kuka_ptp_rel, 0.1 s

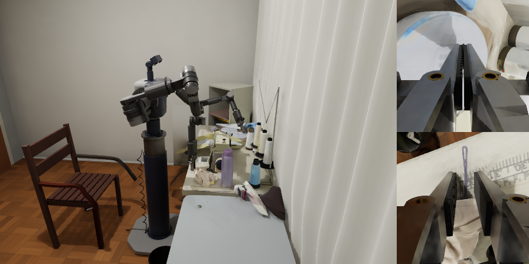R joints 18 91 -48 -101 103 41 -74, 323 -216 18, 2 -1 -100, 29 96 0, 16. L joints -130 -69 96 -65 -60 84 -28, 689 430 72, 35 -61 -71, 36 -61 70, 1. Camera 531 -1772 849, -10 93 -34, 99 11 0

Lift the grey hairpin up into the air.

R: PTP_REL {A1 -0.22, A2 0.09, A3 -0.11, A4 0.14, A5 -0.17, A6 -0.11, A7 0.09}
R: GRIP(17.3)
L: PTP_REL {A1 0.04, A2 -0.01, A3 -0.01, A4 0.18, A5 0.00, A6 -0.12, A7 0.19}
L: GRIP(0.0)
